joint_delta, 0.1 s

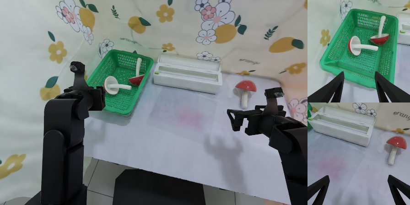R joints 20 18 -11 -125 -23 7 54, 431 -279 192, 78 11 -62, 14 -99 0, 99. L joints -4 -6 2 124 6 1 -69, 492 228 220, 77 0 -64, -1 -100 -1, 51. Torso joints 37. Base. Camera 220 24 610, 51 1 -86, 0 -100 -1

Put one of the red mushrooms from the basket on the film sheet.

L500500500500500500500501 B502500501
